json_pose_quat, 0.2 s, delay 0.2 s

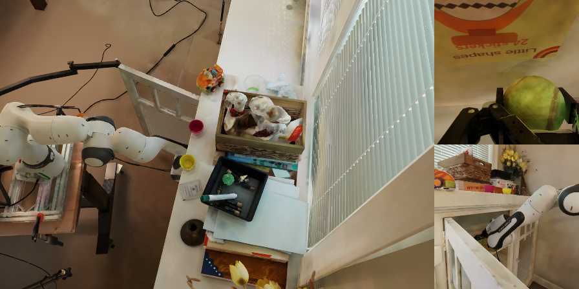R 886 -125 -350, 77 -16 -62, 25 97 5, 62. Camera 759 -647 1150, 2 45 -89, 100 -4 1
{"arm": {"position": [0.886, -0.125, -0.350], "rotation": [0.433, 0.123, 0.893, -0.030], "gripper": 0.062}}

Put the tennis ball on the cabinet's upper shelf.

{"arm": {"position": [0.901, -0.125, -0.350], "rotation": [0.435, 0.095, 0.894, -0.042], "gripper": 0.023}}
